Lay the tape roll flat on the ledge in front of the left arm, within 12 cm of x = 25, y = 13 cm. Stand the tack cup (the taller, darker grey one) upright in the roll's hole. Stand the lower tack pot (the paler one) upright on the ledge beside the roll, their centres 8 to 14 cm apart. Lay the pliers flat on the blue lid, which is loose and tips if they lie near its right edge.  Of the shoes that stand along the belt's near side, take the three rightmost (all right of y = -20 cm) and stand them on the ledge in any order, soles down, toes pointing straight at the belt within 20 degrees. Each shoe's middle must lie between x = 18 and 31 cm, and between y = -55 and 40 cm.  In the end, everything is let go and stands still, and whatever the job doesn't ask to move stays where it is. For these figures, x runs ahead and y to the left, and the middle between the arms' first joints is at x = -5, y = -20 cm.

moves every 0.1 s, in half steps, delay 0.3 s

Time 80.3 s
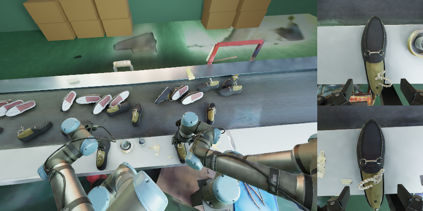C551 R532718340500600500600500507087 L392712331500600500600500507087

R501498508500502500500
R505494530500506500500
R515490563500510500500
R527488600500516500500
R547488630500520500500
R570494655500524500500
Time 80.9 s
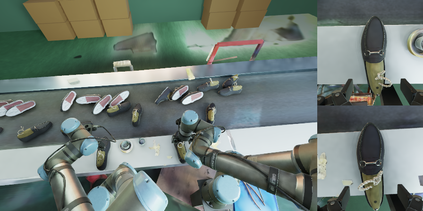C551 R532717343500600500600500504087 L392712331500600500600500507087

R600502670500526500500
R631512678500526500500
R661522673500526498500
R685534660500526498500
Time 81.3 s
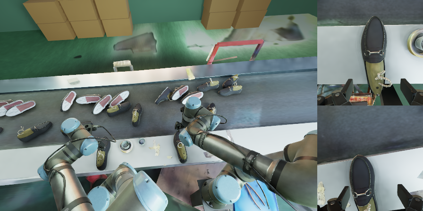C551 R539715363500600500600500494087 L392712331500600500600500507087

R698542634500526500500
R699546608500524500500
R680542578500518500500
R645536554500514500500
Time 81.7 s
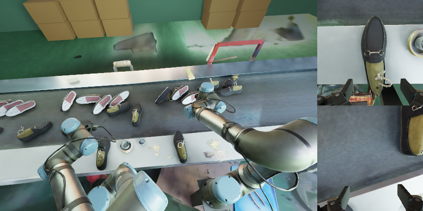C551 R570719397500600500597500475087 L392712331500600500600500507087

R594524530500508500500
R542512511
R510504503
hold
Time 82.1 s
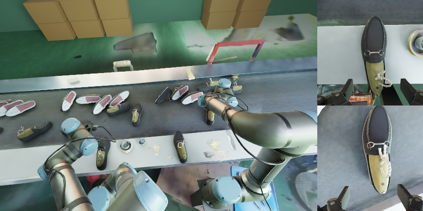C551 R601727411500600500593500464087 L392712331500600500600500507087

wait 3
R505510507
R508518513
R508524517
R508522517
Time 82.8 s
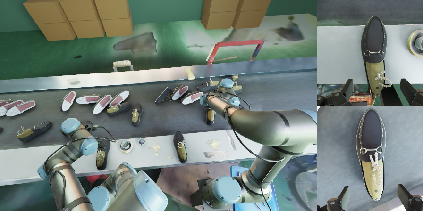C551 R604728412500600500593500463087 L392712331500600500600500507087

R508522517
R508524519
R506526515
R505528511
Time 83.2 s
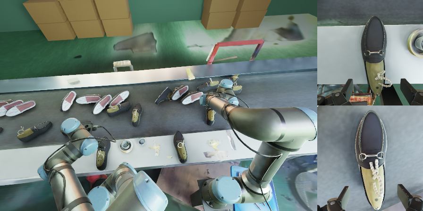C551 R605731415500600500593500463087 L392712331500600500600500507087

R503528506
R502530504
R500532500
R502534498
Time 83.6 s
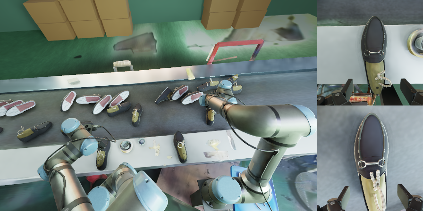C551 R606736418500600500593500463087 L392712331500600500600500507087

R502532496
R500532496
R500532496
R500530498
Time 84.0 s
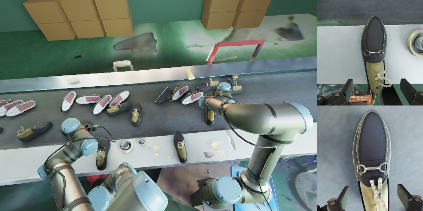C551 R606741418500600500593500463087 L392712331500600500600500507087

R500526498
R500520498
R500514498
R500506498
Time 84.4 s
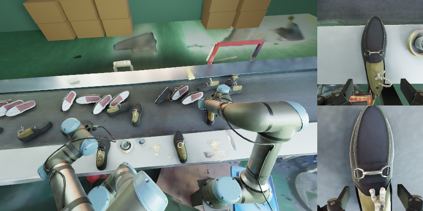C551 R607746418500600500593500463087 L392712331500600500600500507087

R500502496500500500460
R500498496500500500460
R500496498500500500460
R500494500500500500460
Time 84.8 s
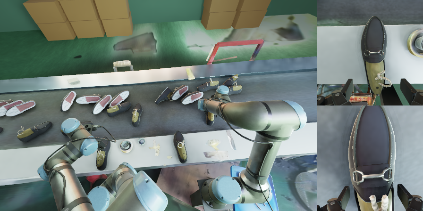C551 R607748418500600500593500463087 L392712331500600500600500507087

R500492500500500500460
R500490500500500500460
R500482502
R500474502
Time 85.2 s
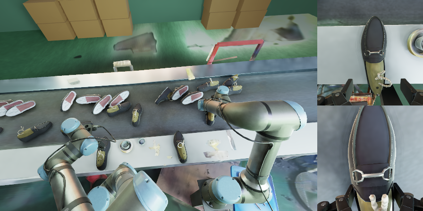C551 R607748417500600499593500463072 L392712331500600500600500507087

R500468502
R500468502
R500470502
R500470502
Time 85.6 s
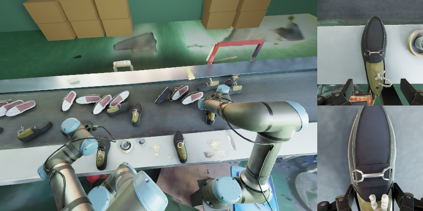C551 R607746417500600499593500463072 L392712331500600500600500507087

R500470502
R500468502
R500478502
R500488502
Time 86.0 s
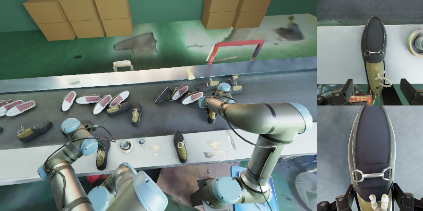C551 R607741417500600499593500463072 L392712331500600500600500507087

R500496502
hold
hold
hold
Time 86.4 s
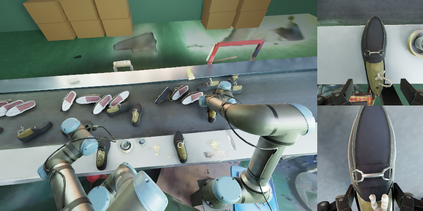C551 R607738418500600499593500463072 L392712331500600500600500507087

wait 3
R489494491
R460482468500494500490
R422464430500486500490
R389452390500478500490
R375450353500474500490
R375460325500472500490
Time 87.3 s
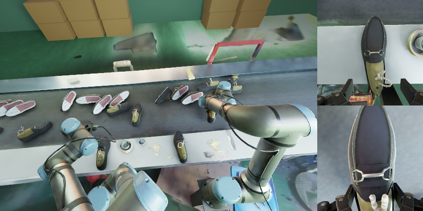C551 R603736414500600500594500465072 L392712331500600500600500507087

R392476307500470500490
R413494301500470500490
R440512308500470500490
R462528325500472500490
